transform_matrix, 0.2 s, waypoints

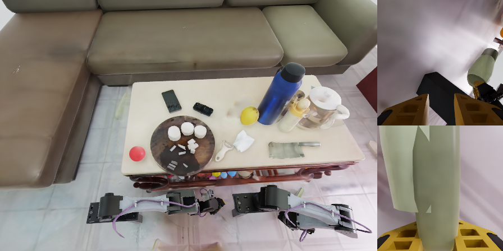R -41 -593 69, 21 -32 -92, -76 -65 5, 16. L 47 -218 72, 12 -78 -61, 43 -51 74, 19. Camera -107 -3 1290, 53 -3 -85, -6 -100 0
right matrix: 0.618 -0.757 0.212 -0.041 -0.687 -0.652 -0.322 -0.593 0.382 0.053 -0.923 0.069; gripper: 0.016
left matrix: 0.894 0.433 0.117 0.047 0.351 -0.512 -0.784 -0.218 -0.280 0.742 -0.610 0.072; gripper: 0.019

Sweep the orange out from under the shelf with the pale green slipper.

right matrix: 0.718 -0.606 0.342 -0.042 -0.560 -0.795 -0.233 -0.581 0.413 -0.025 -0.910 0.082; gripper: 0.001
left matrix: 0.894 0.433 0.117 0.047 0.351 -0.512 -0.784 -0.218 -0.279 0.742 -0.610 0.072; gripper: 0.018
